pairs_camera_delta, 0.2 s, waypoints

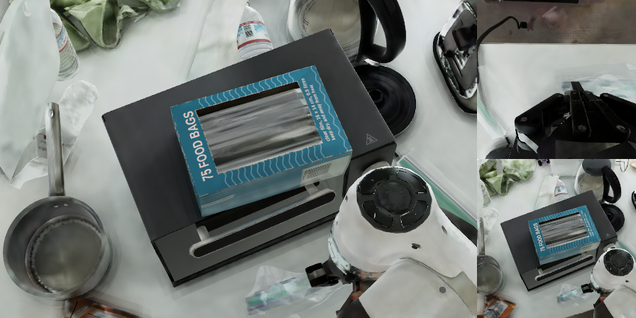R 154 167 915, 3 38 93, -95 29 -9, 3. Camera 996, -2 -38 -93

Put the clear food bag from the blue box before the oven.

position x=+0 y=+4 z=+9 rotation rx=+0.0 ry=+0.4 rz=+0.2 grip=-3
